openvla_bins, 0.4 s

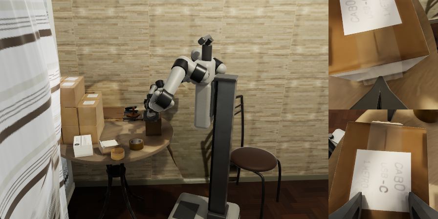R -88 19 2120, 10 91 -41, -99 4 -16, 50. L -76 75 2006, 8 43 90, 99 5 -12, 0. Base. Camera 883, 0 -94 -34

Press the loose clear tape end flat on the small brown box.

128 128 128 128 128 128 142 128 130 132 128 128 128 0 128 128 128
